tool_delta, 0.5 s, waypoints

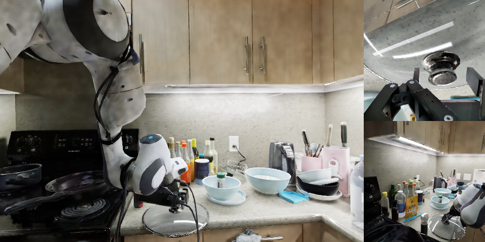R -33 345 714, 19 85 49, -93 0 36, 67. Camera 387, 0 1 100, 100 2 0

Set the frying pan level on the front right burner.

R510529415496500506501
